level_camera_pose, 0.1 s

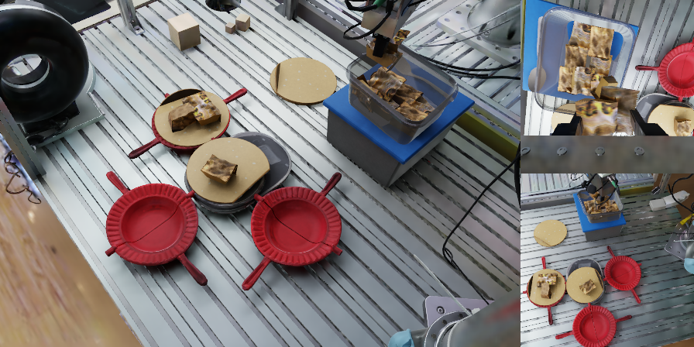R 213 447 587, 1 100 0, -56 0 -83, 50. Camera 729, 2 81 59, 100 -2 0
R553612397501600500444500417050

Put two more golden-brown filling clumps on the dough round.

R545605395501600500455500411010
